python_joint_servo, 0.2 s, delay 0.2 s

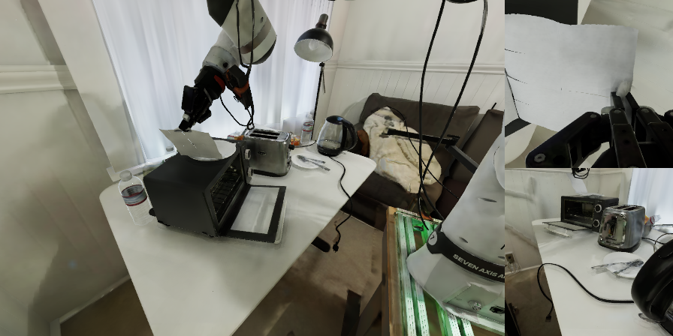R joints -15 17 17 -99 45 116 -34, 657 162 346, 8 72 -69, -29 68 67, 8. Camera 261 462 502, 46 -73 -52, -84 -54 1
arm.servo_j([-0.260, 0.296, 0.292, -1.734, 0.788, 2.017, -0.592])
arm.gripper.move(0.008)

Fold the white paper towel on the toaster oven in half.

arm.servo_j([-0.266, 0.286, 0.293, -1.748, 0.789, 2.018, -0.593])
arm.gripper.move(0.000)
